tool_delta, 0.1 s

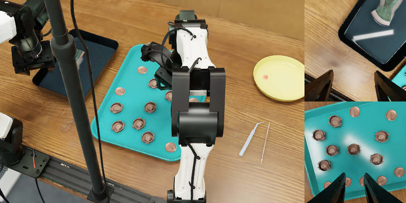R 31 857 687, -31 94 17, 52 2 85, 23. L -319 852 733, -4 98 18, 97 0 22, 58. Camera 999, 0 81 59, 100 0 0

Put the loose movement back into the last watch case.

R501501497500500500499 L500500500500500500499
